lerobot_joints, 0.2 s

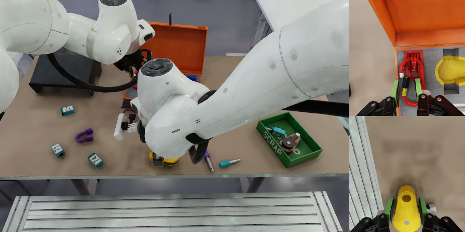R joints 54 10 1 -129 -1 140 -26, 308 33 27, 0 0 -100, 100 -7 0, 42. L joints -47 18 22 -114 0 148 -17, 617 124 92, 30 -5 -95, -14 -99 1, 25. Camera -135 12 713, 66 -3 -75, -2 -100 2
{"right_j1.pos": 54.0, "right_j2.pos": 9.8, "right_j3.pos": 0.8, "right_j4.pos": -129.2, "right_j5.pos": -1.4, "right_j6.pos": 139.7, "right_j7.pos": -25.7, "right_grip.pos": 52, "left_j1.pos": -46.7, "left_j2.pos": 17.6, "left_j3.pos": 22.1, "left_j4.pos": -113.5, "left_j5.pos": -0.2, "left_j6.pos": 147.7, "left_j7.pos": -17.2, "left_grip.pos": 31}

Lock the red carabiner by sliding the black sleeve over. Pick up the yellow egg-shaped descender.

{"right_j1.pos": 54.0, "right_j2.pos": 9.8, "right_j3.pos": 0.8, "right_j4.pos": -129.2, "right_j5.pos": -1.4, "right_j6.pos": 139.7, "right_j7.pos": -25.7, "right_grip.pos": 1, "left_j1.pos": -47.0, "left_j2.pos": 16.9, "left_j3.pos": 22.4, "left_j4.pos": -113.1, "left_j5.pos": 0.6, "left_j6.pos": 146.4, "left_j7.pos": -17.7, "left_grip.pos": 31}
